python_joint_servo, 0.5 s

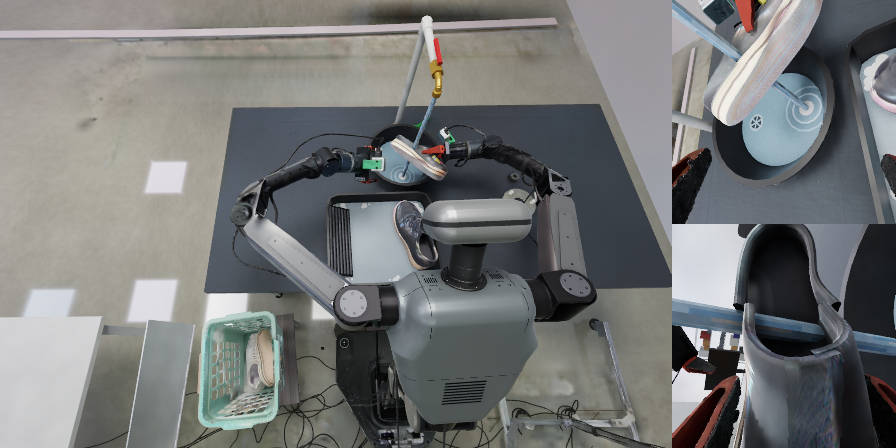R joints 23 150 -118 75 -51 -25, 560 -88 201, 6 97 -23, 25 -24 -94, 60. L joints -38 130 -66 -2 36 49, 484 116 274, 29 -74 -61, -85 10 -52, 91. Camera -67 288 1166, 36 -2 -93, -6 -100 0
right.servo_j([0.405, 2.615, -2.068, 1.308, -0.885, -0.434])
right.gripper.move(0.060)
left.servo_j([-0.667, 2.266, -1.150, -0.035, 0.620, 0.848])
left.gripper.move(0.091)

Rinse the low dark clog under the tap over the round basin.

right.servo_j([0.546, 2.598, -1.948, 0.854, -0.902, -0.718])
right.gripper.move(0.021)
